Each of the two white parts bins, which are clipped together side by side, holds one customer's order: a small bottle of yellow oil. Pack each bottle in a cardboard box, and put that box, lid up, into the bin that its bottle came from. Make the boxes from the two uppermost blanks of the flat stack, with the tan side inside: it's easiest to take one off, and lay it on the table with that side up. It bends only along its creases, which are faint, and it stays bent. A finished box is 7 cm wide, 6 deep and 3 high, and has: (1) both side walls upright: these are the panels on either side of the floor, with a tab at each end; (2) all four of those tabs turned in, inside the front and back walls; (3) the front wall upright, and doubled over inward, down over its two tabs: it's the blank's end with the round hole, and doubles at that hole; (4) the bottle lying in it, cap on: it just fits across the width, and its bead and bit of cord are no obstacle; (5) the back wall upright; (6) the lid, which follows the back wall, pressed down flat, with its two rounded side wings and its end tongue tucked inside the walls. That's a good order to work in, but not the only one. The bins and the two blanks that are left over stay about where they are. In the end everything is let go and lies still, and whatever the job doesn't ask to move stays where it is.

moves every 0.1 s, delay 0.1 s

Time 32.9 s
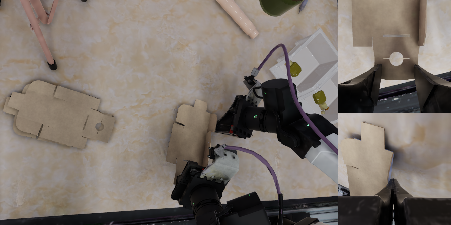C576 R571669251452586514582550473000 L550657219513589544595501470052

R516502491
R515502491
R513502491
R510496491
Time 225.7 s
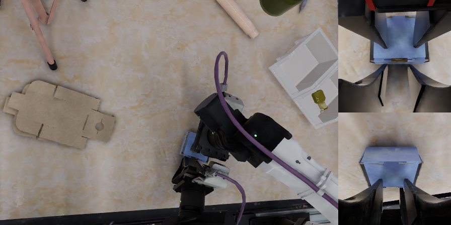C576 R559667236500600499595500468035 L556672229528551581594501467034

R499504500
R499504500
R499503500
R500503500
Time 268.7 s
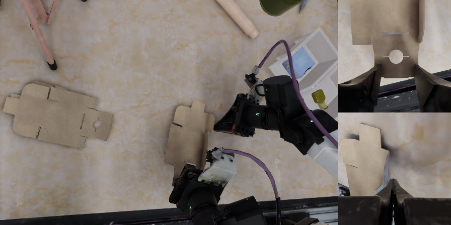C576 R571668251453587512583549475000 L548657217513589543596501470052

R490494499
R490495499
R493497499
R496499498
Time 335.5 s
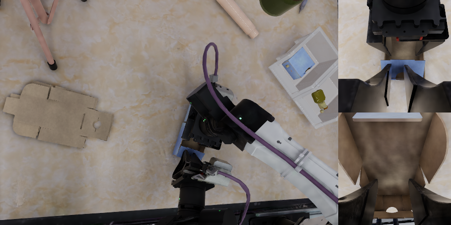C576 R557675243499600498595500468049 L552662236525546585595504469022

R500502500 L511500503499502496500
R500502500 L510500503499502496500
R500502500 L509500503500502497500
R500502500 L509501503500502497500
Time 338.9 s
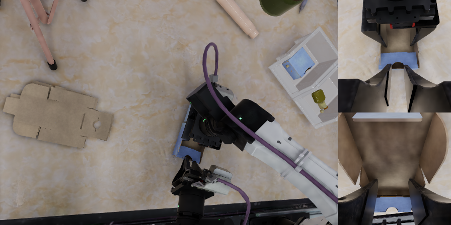C576 R557675243499600498595500468049 L552661228529549582594502465022

R500495501500499500495 L488489476497497500500
R500486502500499500481 L490501490499495500506
R501476503500499500484 L492512498500495500506
R501468503500499499486 L495519503501496500510
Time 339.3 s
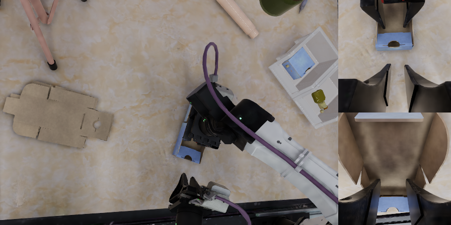C576 R557674243500600498595500468036 L550661220529552580594501465026

R499461503500499500495 L496524504501497500506
R498464503 L499516505
R498471495 L505507509502498497500
R497477489 L508502513503498496500
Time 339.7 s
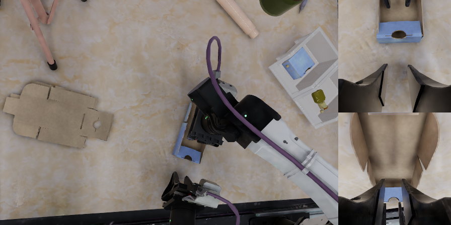C576 R557669244501600499595499468027 L548669220527554580594503466033

R496479489 L507502513502499497500
R495480489 L504501514
R496480490501500503500 L503500513
R497481489501500503500 L504500511
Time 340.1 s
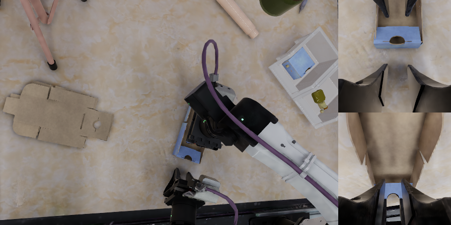C576 R556669241503600497595497469027 L550670222527552581595500468033

R496481488501500504500 L504502510
R494478490502500504500 L505503509
R493476493503501505500 L505502508
R493476497504501506500 L504500506
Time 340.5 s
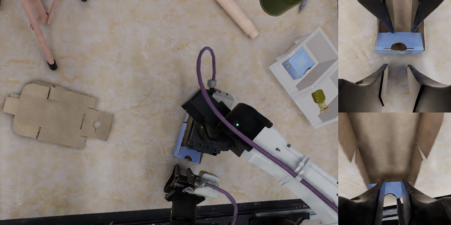C576 R557670238505600495595494469027 L550671224526551582595501469033

R495477499503501506500 L504498505
R496477501503500506500 L504497504
R495477502503500506500 L504497504
R495477501503500505500 L503497504
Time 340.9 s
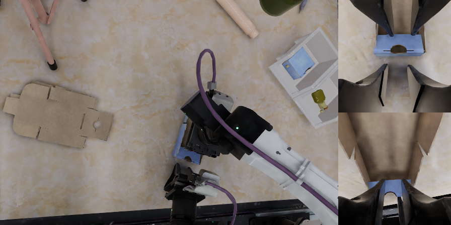C576 R556670237505600495595494469027 L550671225527551581595501468033

R495477501503500505500 L503497504
R495478501503500505500 L503497503
R496483500502500504500 L504497501
R497491499 L504497500
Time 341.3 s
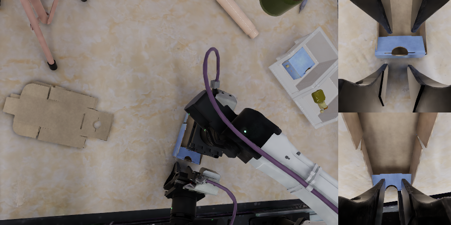C576 R556666238501600499595499469027 L550672226527552581595502467033

R498498498 L504497500
R499501499 L504497501
L503497501
R498501501 L502498500
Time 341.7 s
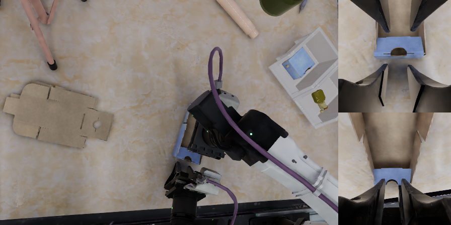C576 R555664237500600499595500469027 L551671226527552581594502467033

R499502501
R500503500
R501504500
R501504499
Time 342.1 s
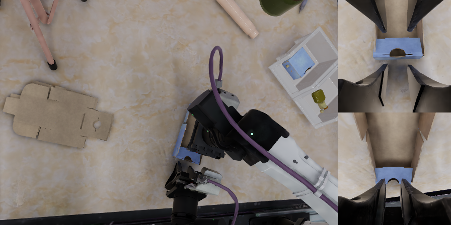C576 R555663237499600499595501469027 L551671226528551581594501467033

R501504499
R501504499
R501504499
R501504499
R501504499
R501503500
R500502500
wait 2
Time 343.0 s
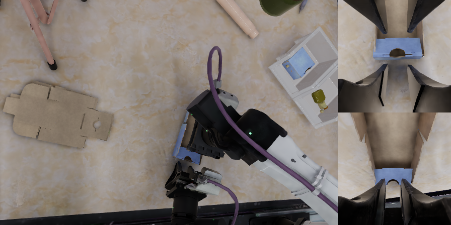C576 R555664237500600499595500469027 L551671226528551581594501467033

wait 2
R499504498 L501502504
R498508496 L502503507
R498514494 L502503507
R498518494 L502503505
R498519496 L502501502
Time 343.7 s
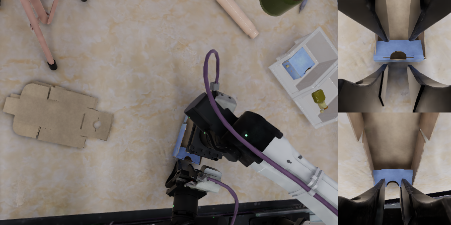C576 R555666236500600498595499469027 L551671227527551582595501468033

R497518499 L502501501
R497514501 L502501501
R496510498 L502501501
R496507495
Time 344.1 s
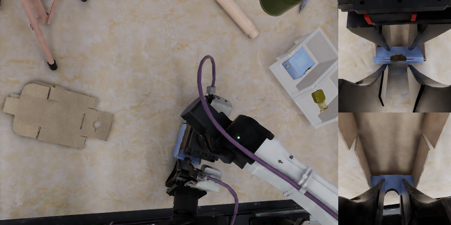C576 R555671235500600498595499469027 L551671227527551581595501468033

R497505493
R497504492
R497502492
R497501492
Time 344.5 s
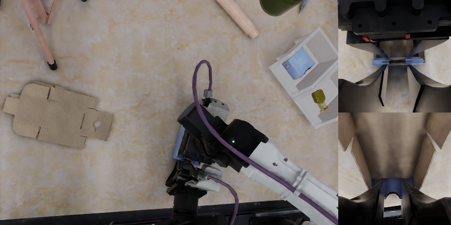C576 R554673232501600498595499469027 L552672227528552581594501467033

R498499494
R499497496
R499496497
R499495497
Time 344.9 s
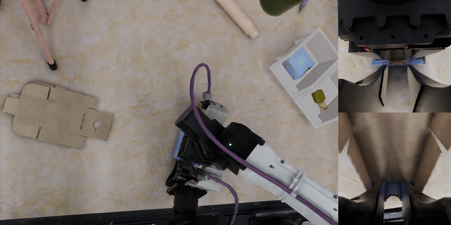C576 R553674231501600498595499468027 L552672227528552581594501467033

R499495497
R499495497
R500495497
R500495497
R500495497
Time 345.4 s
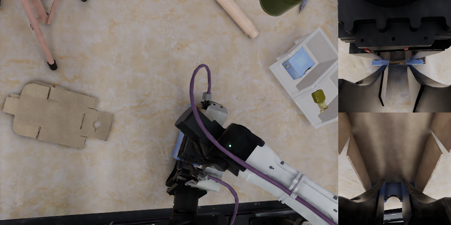C576 R553674231501600499595499468027 L552672227528552581594501467033

R499496498
R500497498
R500499498
R500499498
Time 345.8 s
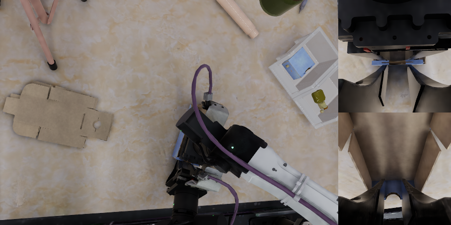C576 R553673231500600500595500468027 L552672227528552581594501467033

R500499498
R500499498
R500499498
R500499498
R500499498
R500499498
R500499498
R500499498
R500499498
hold
R500499498
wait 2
R501496502
R502494506
R504484511 L498499497
R505476515 L497498493
R505470517 L497497492
R505468518 L496497491
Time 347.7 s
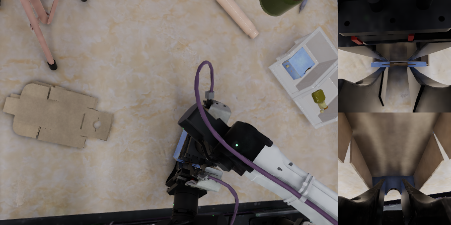C576 R553668231500600496595499469027 L551672228527551581594501467033

R510478529504501499500 L496498491
R514487540506501499500 L496498492
R516497545507501498510 L496499493500500500505
R516505546507501497510 L495499494501500500505
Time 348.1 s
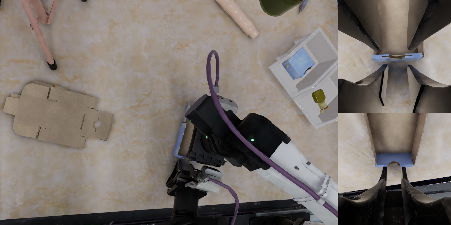C576 R553658233497600493595500470028 L552671227527551582595501468034

R514513542506500496528 L496499493503500499517
R512518541506500496521 L496499493505501499514
R513520541506500496535 L495500493506501498522
R512519542506501496522 L492503495507500499514
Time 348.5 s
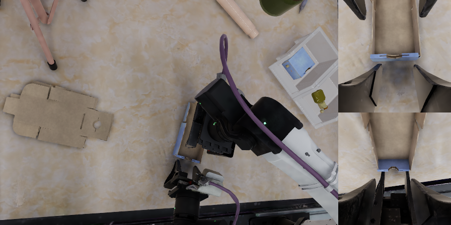C576 R556656239497600493595501470059 L552670226528548583595500468053

R510517538507501497515 L492504497505500500509
R509519535507501497515 L493504497506501501514
R510521532506501496514 L492507497505501502513
R509521532506501496510 L491510496505502503510
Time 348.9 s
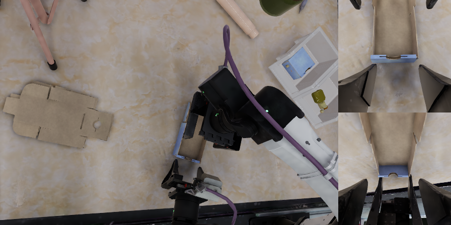C576 R557657243497600493595501470085 L553668226529541586595497469073

R508524531507501496500 L491511495504502504514
R508525528507502497500 L491510496504502504513
R507525527507502497500 L492509495504502504509
R507528527507502497500 L492510495504502504500
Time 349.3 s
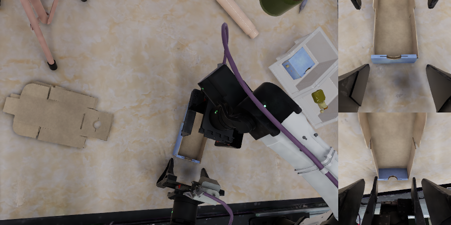C576 R557658245497600492596501471090 L553668226530537588595496469091

R507529526507502497500 L491511495503502505500
R508528525507502496500 L491511495502502505500
R508526525507502496500 L491510496501502506500
R507525526507502496500 L491511496500502506500
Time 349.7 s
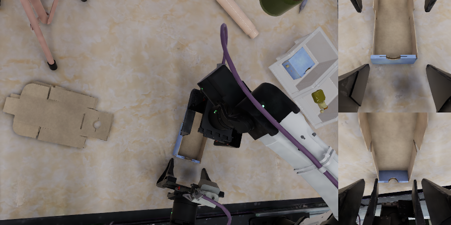C576 R557660245497600492596501471090 L553668226530534589595496469091

R507524525507502496500 L492511496500502506500
R507524525506502496500 L494508497500501504500
R507522523506502496500 L498504498
R506515519506501497500
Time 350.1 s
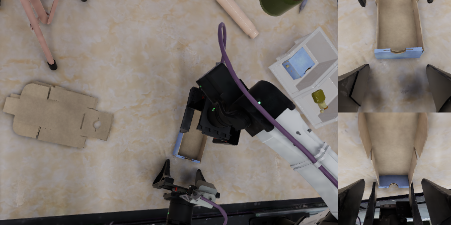C576 R558663247498600493595500469090 L550671225530535589595501468091

R502506514506500499500
R499499508505499500500
R498498504503499501500
R499497501
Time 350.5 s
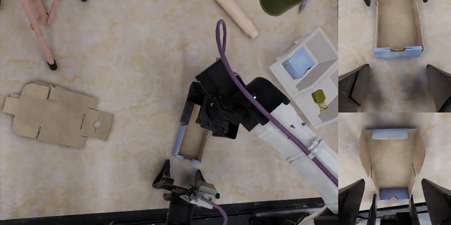C576 R559667251500600498595499469090 L550671225530535589595501468091

R499497499
R499496498
R499496498
R499497498
R500497498
R500497498
R499497498
R499497498
R499497498
R499497498
R500497498
R500497499
R500497499
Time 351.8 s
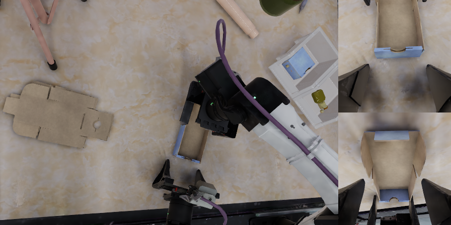C576 R559667251500600498595500469090 L550671225530535589595502468091

R500498499
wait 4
R501501503 L502500504500498500500
R503502506500499500500 L503500508500496500500
R502506507 L506500515500496500500
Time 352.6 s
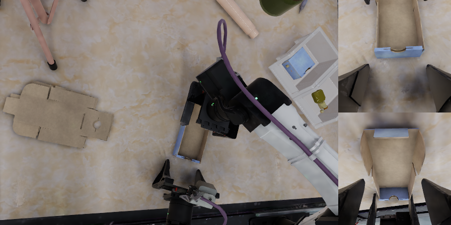C576 R559666251499600498595500470090 L551671225529535589595502468091

R502509507 L507499519500497499500
R502509507 L504499518
R501513507 L505499516
R501515507 L509497512
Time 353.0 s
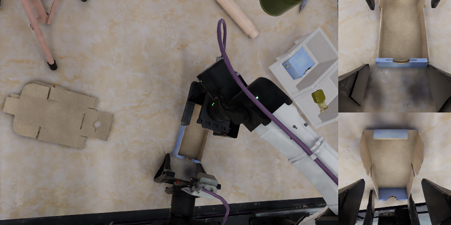C576 R560666251499600498596500471090 L551672230524535591596502473091

R500517506 L511498512499503499500
R500518506 L511497511499503499500
R500519506 L510498507499504499500
R500520507 L509498503499504499500
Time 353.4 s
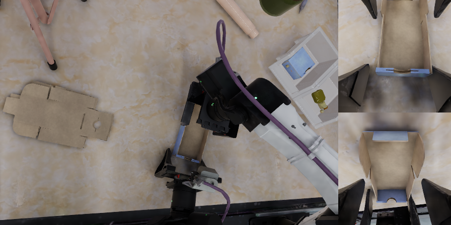C576 R560667251499600498596500471090 L551672233524535591596502474091

R500522507 L508498501499504500500
R500522507 L507498501499503500500
R500520506 L507498501499503500500
R500519505 L507498501499503500500
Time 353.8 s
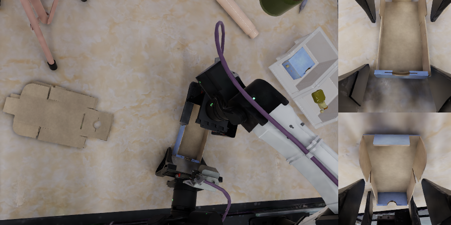C576 R560669252499600499596501471090 L552672234525535590596502473091

R501518505 L505499501
R501517505 L502500501
R501517504
R501517504
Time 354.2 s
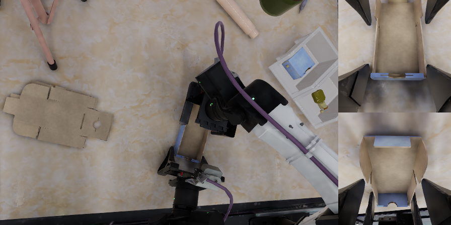C576 R559669252498600499596501471090 L553671234527535590596502471091

R501515504
R501511502
R500505501
hold
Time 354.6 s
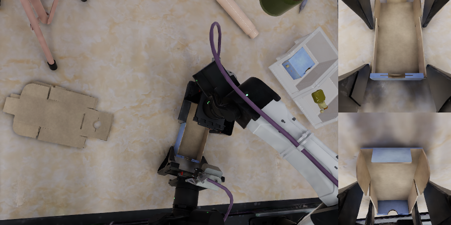C576 R560673253500600498595500470090 L554672234527536589595502470091

hold
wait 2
L499499500500499499491
L499499500500499499491
L499499500500499499485
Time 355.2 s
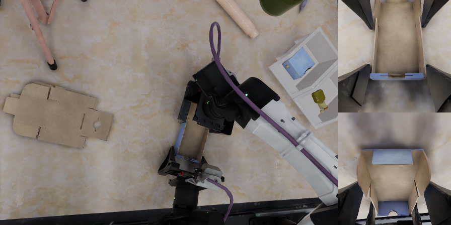C576 R560674253499600498595500470090 L554672234527536589595502470086

L498499500500499499491
L498499501500500500485
L497499501500500500490
L497499500500500500493
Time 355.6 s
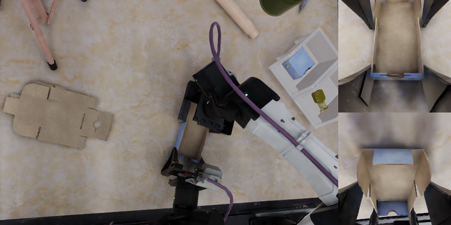C576 R560674253499600498595500470090 L553672234527536589595502470072

L498499500500500499494
R500499500500499500494 L498499499500500499494
R500499500500499500494 L498499499
L498499499500500500504
